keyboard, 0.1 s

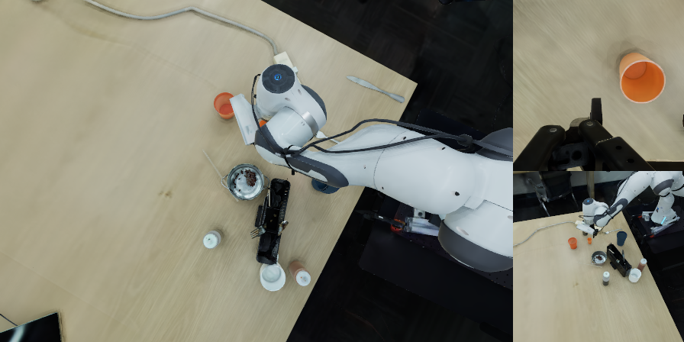R 56 936 267, 0 100 1, -35 -1 94, 62. Camera 1034, 2 99 12, 100 -2 0

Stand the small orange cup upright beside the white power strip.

> d1 f6 w1 x1
